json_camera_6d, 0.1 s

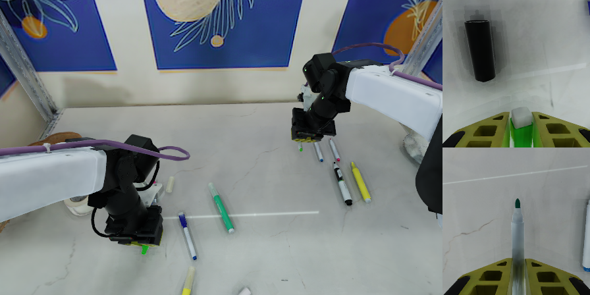R 214 -24 701, -12 44 89, 99 12 8, 8. L -153 196 538, 11 72 68, 99 -3 -13, 14. Camera 560, 0 -68 -73
{"right": {"position": [0.214, -0.024, 0.701], "rotation": [0.070, -0.889, 0.453, 0.990, 0.119, 0.080], "gripper": 0.008}, "left": {"position": [-0.153, 0.196, 0.538], "rotation": [0.077, -0.689, 0.721, 0.991, -0.027, -0.131], "gripper": 0.014}}

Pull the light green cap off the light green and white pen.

{"right": {"position": [0.234, -0.005, 0.730], "rotation": [0.026, -0.870, 0.492, 1.000, 0.019, -0.019], "gripper": 0.000}, "left": {"position": [-0.171, 0.209, 0.551], "rotation": [0.070, -0.718, 0.693, 0.998, 0.053, -0.046], "gripper": 0.000}}
